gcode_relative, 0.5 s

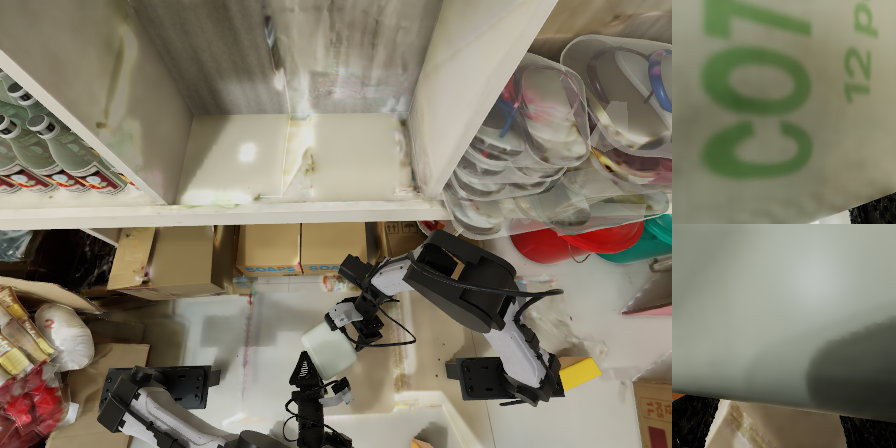R 99 -42 206, -58 38 -72, 79 48 -38, 80. L 38 64 210, 93 7 -36, -35 -16 -92, 84. Camera 51 6 1038, 40 -2 -92, -3 -100 1

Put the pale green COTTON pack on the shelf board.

T1 G91 G1 X-2.3 Y8.7 Z65.3 A5.6 B2.2 C-6.0 S80.6
T2 G91 G1 X3.7 Y14.4 Z60.1 A1.5 B-0.7 C-4.7 S83.1
